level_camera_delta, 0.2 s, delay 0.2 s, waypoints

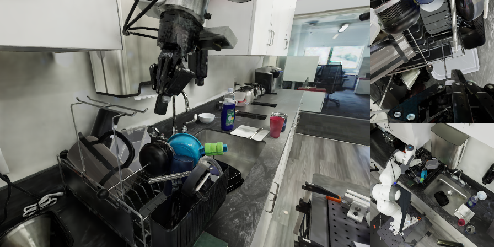R -50 91 345, -26 95 -17, 57 1 -82, 0. Camera 437, 0 34 94, 100 1 0

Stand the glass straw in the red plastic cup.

R499509495501499500513
